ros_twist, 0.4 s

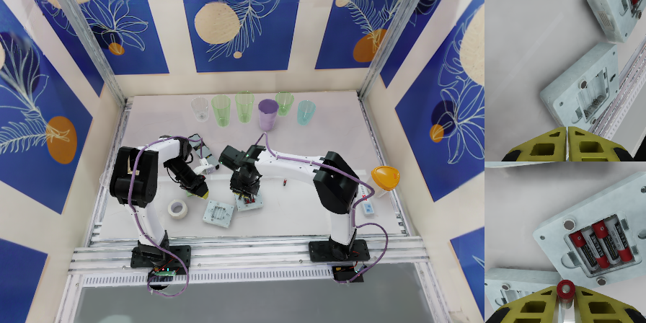R 201 24 75, 0 16 -99, -34 -93 -15, 9. L 201 160 59, -42 -51 -75, -47 -59 66, 0. Camera -203 24 971, 52 -1 -86, -3 -100 -1

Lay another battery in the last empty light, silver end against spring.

right_twist: {linear: {x: -0.043, y: 0.080, z: -0.030}, angular: {x: 0.24, y: 0.19, z: 0.18}}
right_gripper: {position: 0.000}
left_twist: {linear: {x: 0.000, y: 0.000, z: 0.000}, angular: {x: 0.00, y: 0.00, z: 0.00}}
left_gripper: {position: 0.000}
